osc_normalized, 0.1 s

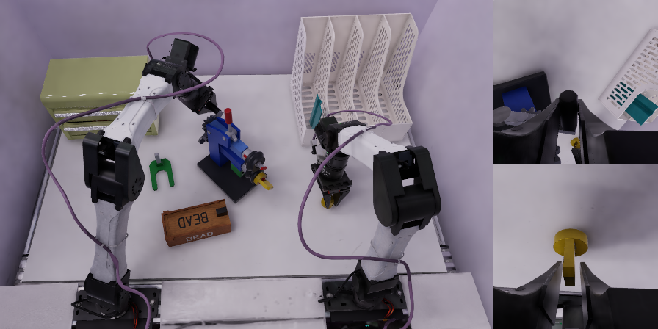R 250 -256 31, -11 -2 -99, 19 -98 0, 21. L 501 78 155, 47 -24 -85, 57 -65 50, 19. Camera -165 16 952, 51 -4 -86, -4 -100 2

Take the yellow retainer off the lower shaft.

[-0.002, -0.001, -0.003, 0.000, 0.000, 0.000, 0.45, 0.000, 0.000, 0.000, 0.000, 0.000, 0.000, 1.00]
